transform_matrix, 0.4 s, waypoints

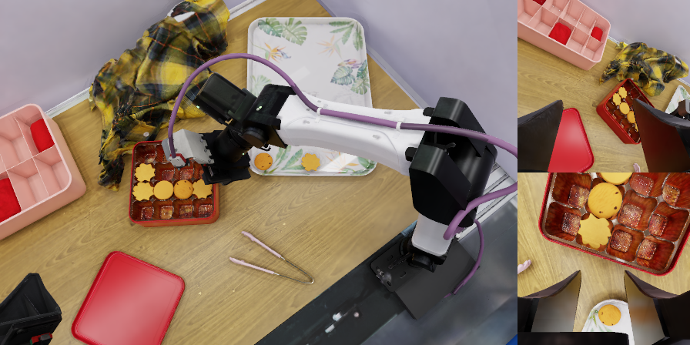R 370 -55 92, 14 60 -79, 97 -22 0, 52. L 306 280 290, 96 3 -27, 17 -85 50, 84. Camera 150 -5 752, 24 -16 -96, -58 -82 -1
right matrix: 0.177 0.975 0.136 0.370 0.765 -0.223 0.604 -0.055 0.619 -0.003 -0.785 0.092; gripper: 0.052
left matrix: 0.215 0.167 0.962 0.306 0.522 -0.852 0.032 0.280 0.826 0.496 -0.270 0.290; gripper: 0.084

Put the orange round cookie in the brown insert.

right matrix: -0.219 0.955 -0.198 0.359 0.739 0.295 0.606 -0.128 0.638 -0.014 -0.770 0.063; gripper: 0.051
left matrix: 0.213 0.166 0.963 0.306 0.522 -0.853 0.032 0.280 0.826 0.495 -0.269 0.290
